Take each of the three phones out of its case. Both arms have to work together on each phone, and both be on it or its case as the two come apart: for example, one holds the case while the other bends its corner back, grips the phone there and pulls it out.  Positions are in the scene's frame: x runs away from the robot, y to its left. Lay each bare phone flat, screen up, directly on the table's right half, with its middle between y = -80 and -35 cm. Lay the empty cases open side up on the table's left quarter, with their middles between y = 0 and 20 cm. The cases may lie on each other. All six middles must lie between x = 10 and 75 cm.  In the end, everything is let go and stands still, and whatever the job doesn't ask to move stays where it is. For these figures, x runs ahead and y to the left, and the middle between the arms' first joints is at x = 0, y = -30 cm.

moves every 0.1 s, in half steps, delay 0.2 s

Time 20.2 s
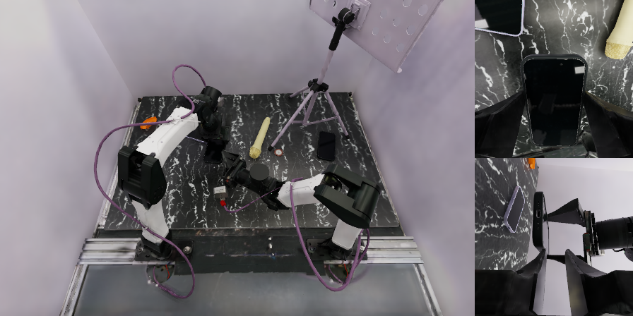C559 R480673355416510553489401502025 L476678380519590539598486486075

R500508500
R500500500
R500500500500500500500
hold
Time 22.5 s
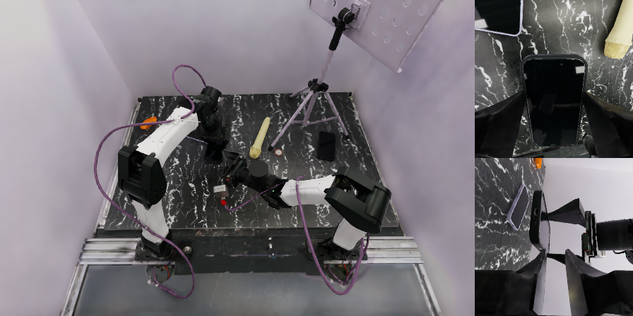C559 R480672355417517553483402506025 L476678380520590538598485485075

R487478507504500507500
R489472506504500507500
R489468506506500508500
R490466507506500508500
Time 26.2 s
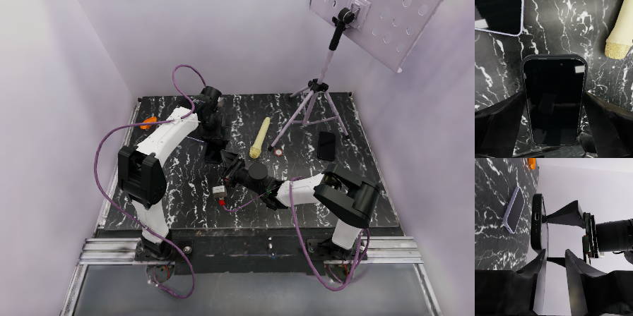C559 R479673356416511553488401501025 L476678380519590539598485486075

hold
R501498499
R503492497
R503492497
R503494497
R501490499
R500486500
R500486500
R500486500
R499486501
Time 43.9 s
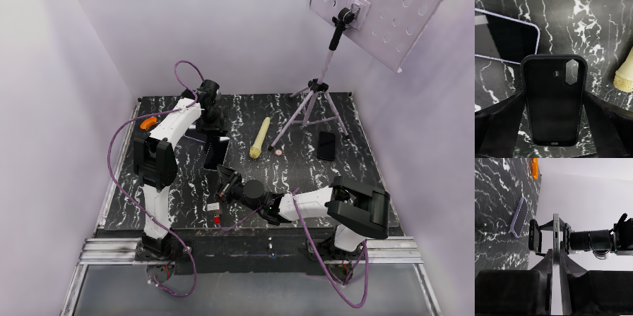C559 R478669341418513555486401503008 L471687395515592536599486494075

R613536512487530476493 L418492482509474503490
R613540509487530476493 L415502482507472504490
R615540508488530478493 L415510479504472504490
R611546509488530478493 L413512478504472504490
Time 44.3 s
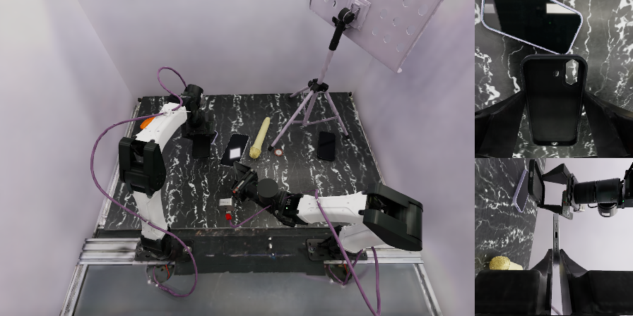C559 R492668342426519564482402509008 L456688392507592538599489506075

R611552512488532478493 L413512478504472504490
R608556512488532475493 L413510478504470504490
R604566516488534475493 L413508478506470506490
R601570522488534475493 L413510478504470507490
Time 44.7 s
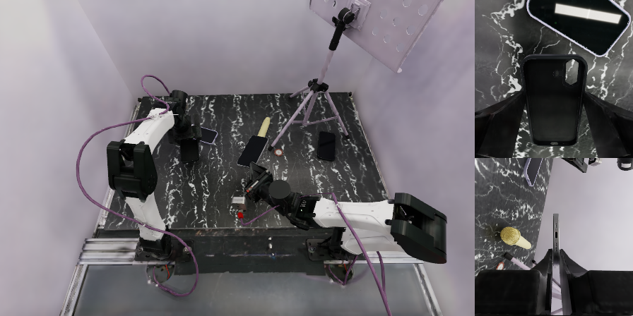C559 R506670343435526571477404515008 L442691388500593538598492520075

R598574525488536475493 L415512476504472507490
R599576523487536473493 L413514478503472506490
R599572521488536475493 L413516475503472506490
R598570519490534476493 L417514476503474506490
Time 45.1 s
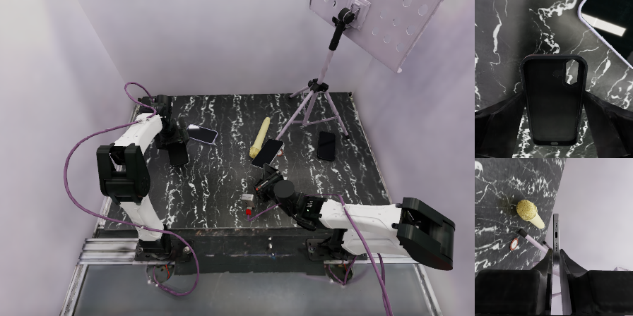C559 R517678346448535578472407523008 L427694386491592538594495534075

R591572515490532476493 L429520476503476506490
R581568511491528478493 L443520481503480506490
R569564506492524479493 L454522484504484504490
R561554503494520483493 L466518487504488504490
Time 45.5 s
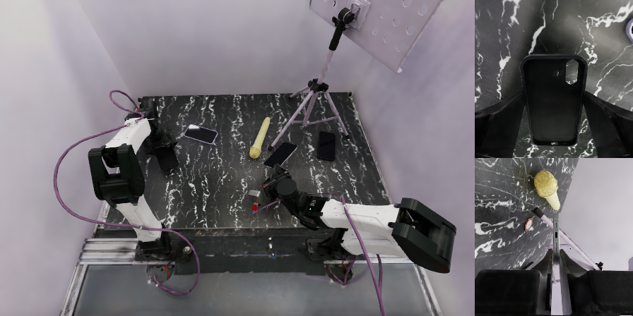C559 R528686350461542582469410531008 L414697383484592535589497546075

R547544503498518487493 L480512489503492503490
R535534504500514492493 L491504492503494503490
R527530504501512493493 L500500494
R527528504501512496493 L501500493
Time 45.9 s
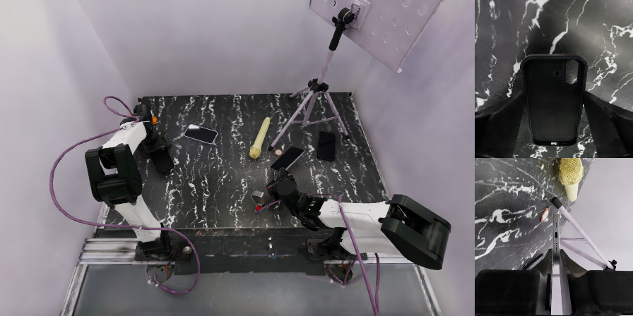C559 R534693350469548582465414536008 L408700382481592535586498551075

R527524504501512496493 L503500491
R528526502503512494493 L504502490
R528526502503512494493 L503500491
R527520501503510494493 L503496494
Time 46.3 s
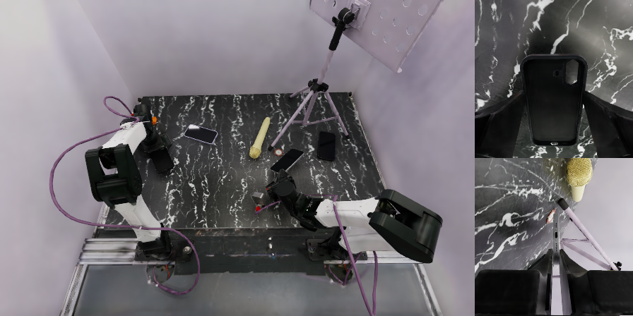C559 R534697350470548582464414537008 L408700382480591536586498551075

R526514502503510494493 L500494500
R526506502503510497493
R524504501501510496493
R525508499501510493493 L501504499
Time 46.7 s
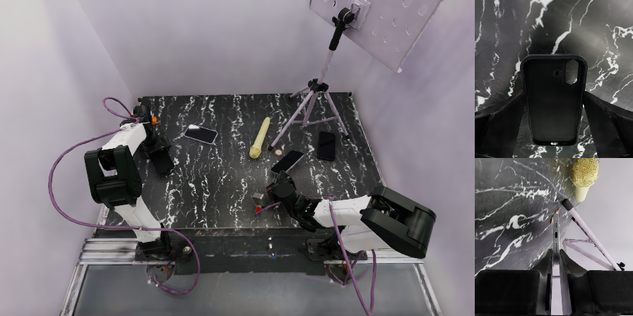C559 R534699350471548583465414537008 L408700381480591536585498553075

R525510499501510493493 L501504499
R524510498501508493493 L501504499
R517508500500506494493
R510504501
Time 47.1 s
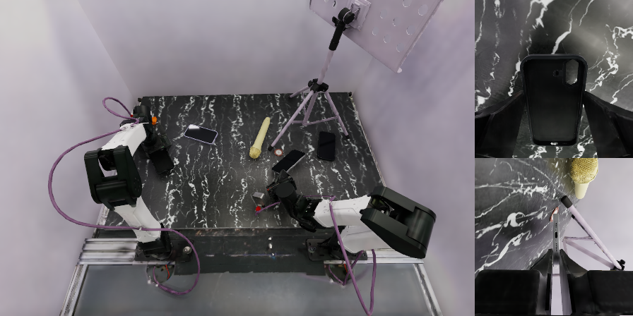C559 R536699351473548584465414537008 L408700381480591536585498553075

hold
hold
hold
hold
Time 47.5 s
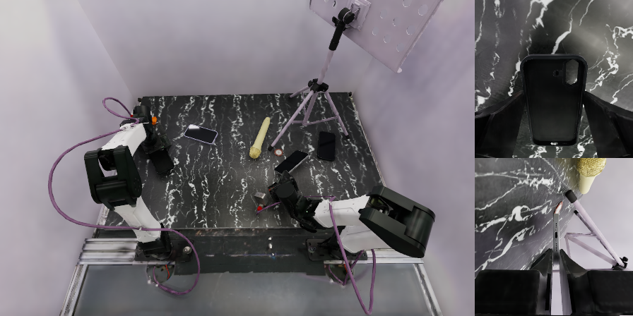C559 R538699351476548584464415538008 L408700381480591536585498553075

hold
R497504500 L500508500
R497510500 L500514500
R497514500 L500520500
R497510500 L500516500
R499508499 L500518503
R499508499 L500520503
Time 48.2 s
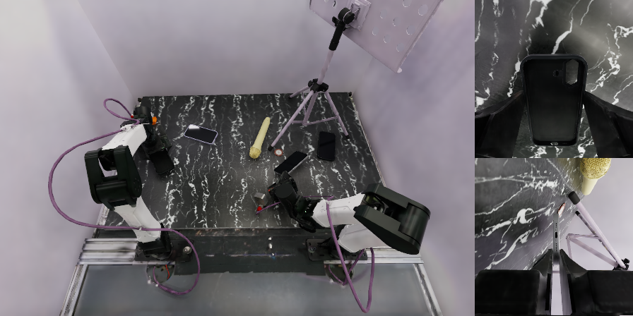C559 R538701351476549584463415539008 L408701381480591536585498553075

R499514499 L500526500
R499516499 L501530499
R499516499 L500532500
R497512500 L500532503
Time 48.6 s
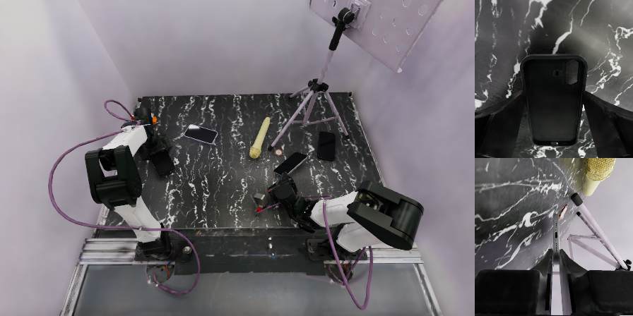C559 R538703351476549584463415539008 L408702381479591537585498553075

R497506500 L500530503
R499508499 L500528500
R500514497 L501524499
R500516497 L501522499
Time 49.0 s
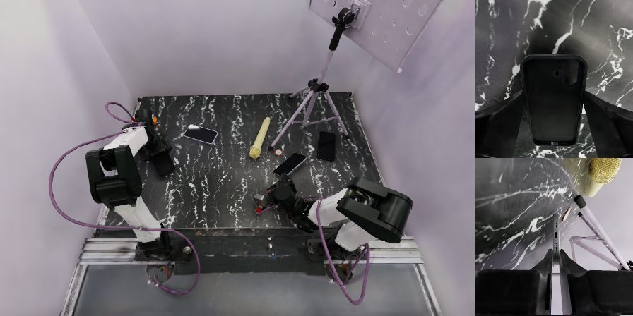C559 R537705351476548584464415538008 L408704381479590538585498553075

R501522496 L500520497
R501528493 L500522497
R503530491494496497493 L500518497
R500500500500500500493 L500500500500500500490
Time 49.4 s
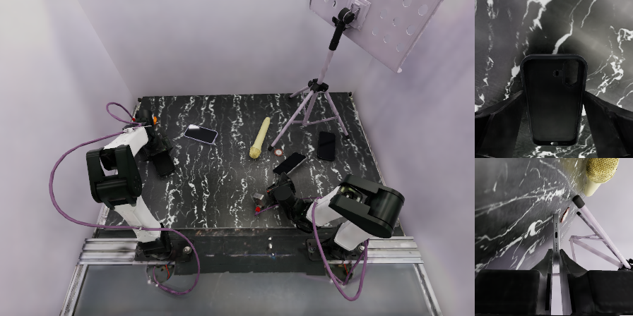C559 R537706352476545586467413536008 L408705381479590537585498553075

R500500500500500500493 L500500500500500500490
L500496500
L500496500
R500500500499500499518 L500506500
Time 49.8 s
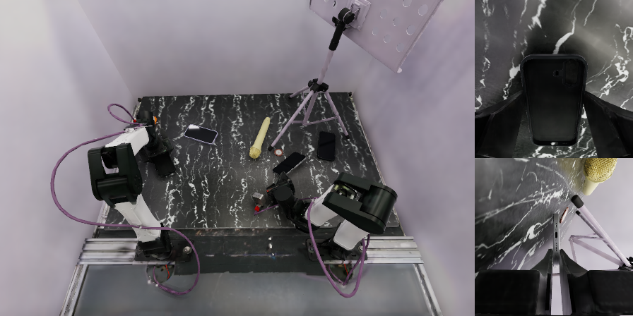C559 R537706353476543587468412535008 L408707381480591536585498553075

R500500500499500499518 L500514500
R500498500499500499534 L500514500500500500516
R499498499499498499520 L500508503500500500516
R499498499499498499525 L500502503500500500515
R497498500499498499513
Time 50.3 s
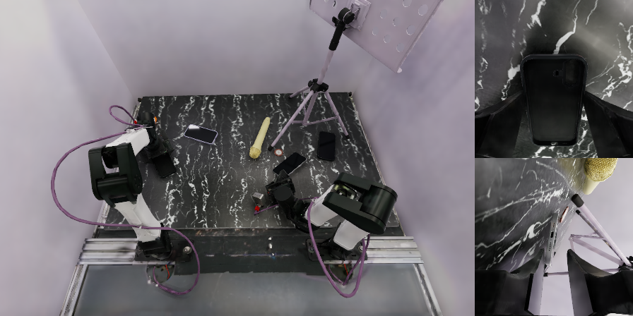C559 R537706353477543587468412535036 L408708380480591536585498553082

R499502499499498499509
R500508497
R500510497
R500510497
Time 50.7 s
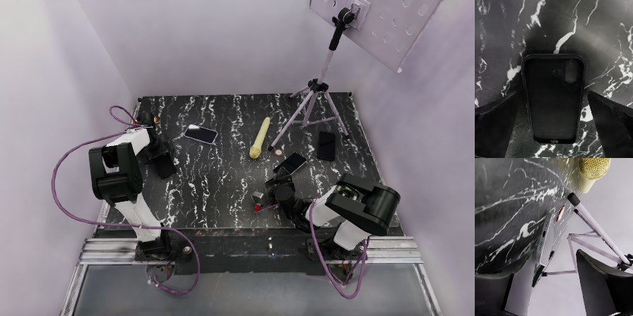C559 R537704353476542588470411534055 L408709381480591536585498553090

R508506486 L503468497
R518504476 L506438494
R519504474 L506432494
R526492470 L510404501
R525478468 L514386503507496501500
R518478473 L511402500506496500500
R505460480502496504500 L522416518504488501500
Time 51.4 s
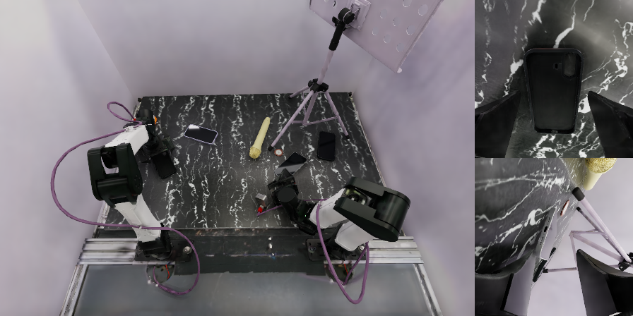C559 R540704350477544587467413536055 L409704380480592534585499553090

R500454483 L532432533499480501500
R498462484496496499500 L532446533499480501500
R472458492499490504500 L541470544496474502500
R449468501499484504500 L540494536492468500500
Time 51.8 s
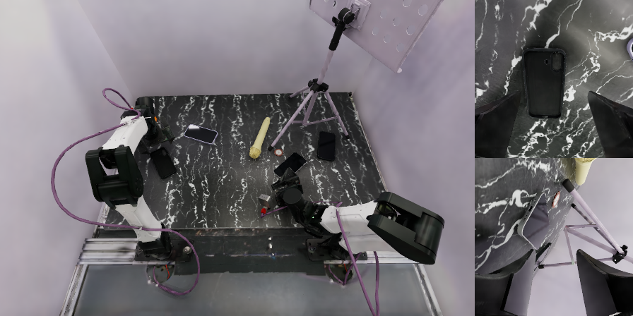C559 R542696348475542587469411533055 L412691386478590537583497556090

R432470504497478506500 L543498547492464503500
R439474503499480507500 L536496535494472503500
R427466507502476510500 L539496529496470504500
R414466509503472514500 L539496526497466506500
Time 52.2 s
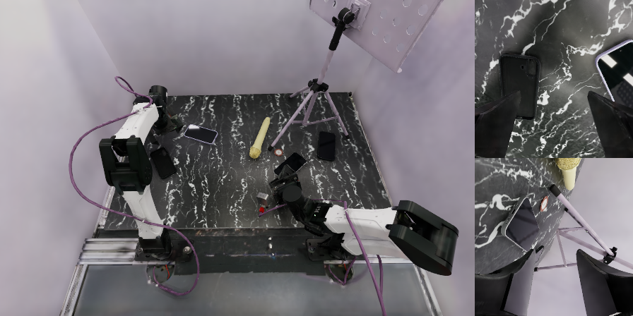C559 R537691348470541586469411532055 L420690396474590534576498565090

R396460513505468515500 L548498543500462508500
R407462510506472517500 L542502532500470508500
R401452511508470521469 L546510519500470508500
R398446511509468522469 L544510512502468510500
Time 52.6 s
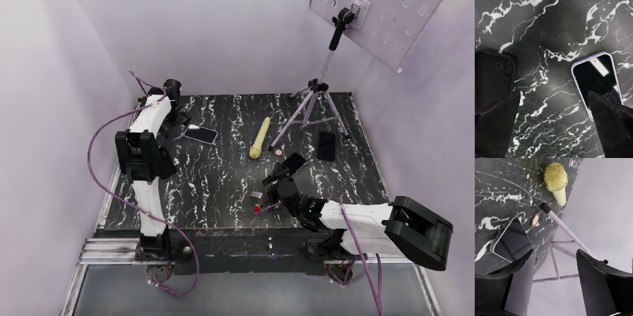C559 R529688350462542582467410530055 L427691405468589531567498574090

R389440515510466524478 L550506523506464511500
R400444512510470524500 L541504520506470511500
R410448508509472522500 L538510506503472511500
R419452506509474522500 L524510492502474513500
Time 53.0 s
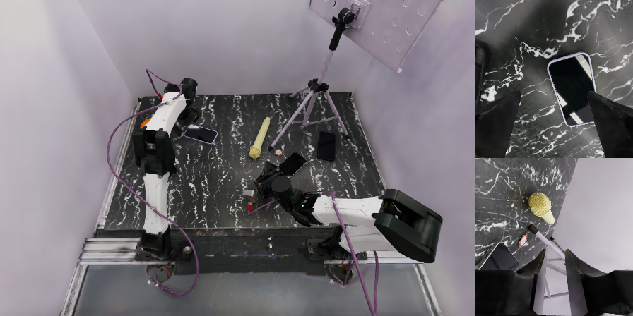C559 R518684352451539578469409526025 L437694411462587530557497582090

R425452506510476521500 L517504494503476511500
R431454506509478520500 L514502494503480511500
R441456504509482517500 L511498494503484511500
R446456504509484517500 L508498494502486510500
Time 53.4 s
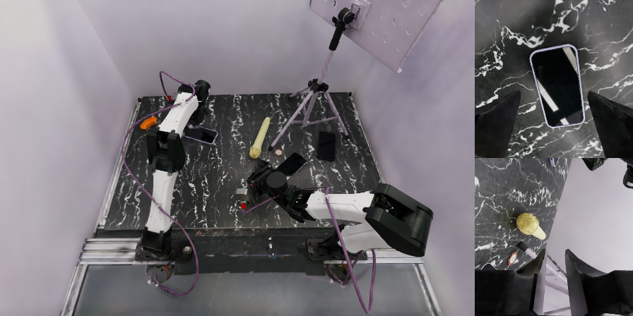C559 R510682353442536573470407522025 L443697413457586529549496587090

R451460502509486517500 L504496493502488510500
R455464504507486515500 L501496493500490508500
R456464502507486515500 L501498490499490510500
R456460502509486517500 L503496491499492510500
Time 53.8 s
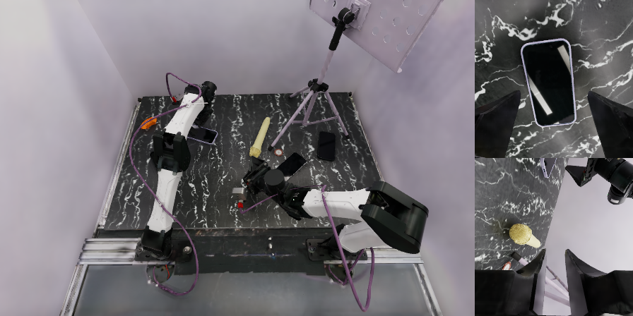C559 R505680353438534571471406520025 L447698414454584529544494590090

R460462501507488515500 L500496489497494509500
R466466501507490515500 L494496483495496509500
R472468501506492514500 L490492482496496507500
R475470501507494513500 L487490488496496507500
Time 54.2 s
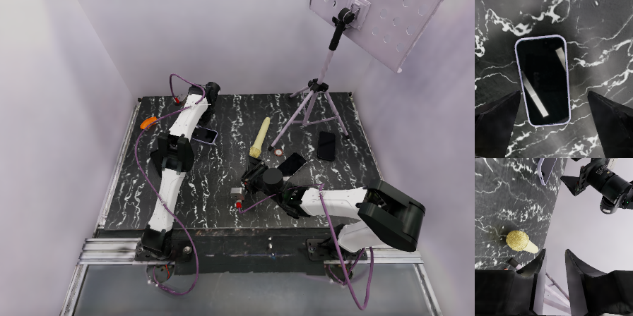C559 R502679353435533569472406519025 L449699415452583529542493591090

R476470502507494513500 L487490488496498507500
R476470502507494513500 L487490488496498507500
R479472502506494511500 L488494486496498507500
R484478499504496510500 L491496489
